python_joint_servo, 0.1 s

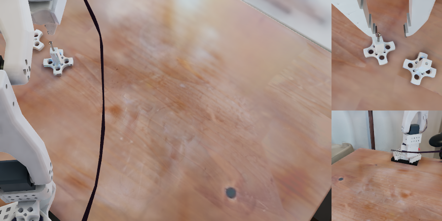R joints -44 15 -12 77 78, 179 177 77, 13 13 -98, -49 87 5, 24. Camera 8 -184 553, 35 29 -89, 64 -77 0
arm.servo_j([-0.770, 0.257, -0.217, 1.345, 1.370])
arm.gripper.move(0.024)

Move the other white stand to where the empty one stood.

arm.servo_j([-0.834, 0.404, -0.437, 1.404, 1.193])
